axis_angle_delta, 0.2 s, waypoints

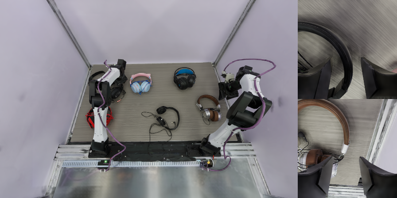R 318 -478 114, 26 3 -97, 8 -100 -1, 50. L 525 261 25, 39 33 -86, 66 -75 0, 50. Camera -117 14 855, 51 2 -86, -1 -100 -2

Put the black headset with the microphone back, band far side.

right position: 0.0 0.0 0.0; rotation: 0.21 -0.45 -0.87 0.1; gripper: 4.9
left position: 0.2 -0.1 0.1; rotation: -0.85 -0.43 -0.30 0.5; gripper: 5.0
